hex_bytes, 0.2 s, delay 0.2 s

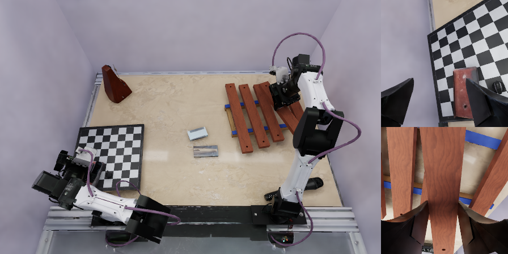R 366 833 592, -13 94 31, 92 0 38, 46. L -443 809 334, -10 39 92, 84 53 -13, 86. Camera 963, -3 86 51, 100 3 0

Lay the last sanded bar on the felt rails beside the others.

7DA83888D7FA7D2834FC3800800800800800800001
